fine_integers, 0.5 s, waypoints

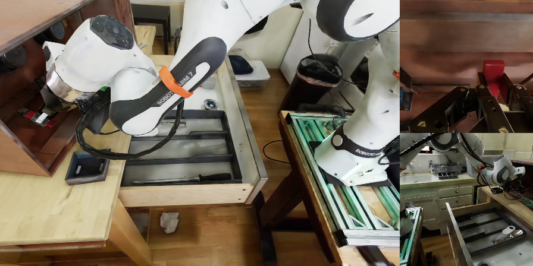R 883 28 44, 73 -5 -68, 8 100 1, 23. Camera 494 381 414, -3 -67 -74, -100 -2 6
88327,2771,4397,1002,23180,-289,2275

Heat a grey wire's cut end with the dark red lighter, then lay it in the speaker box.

89203,3929,3332,797,23374,-312,0
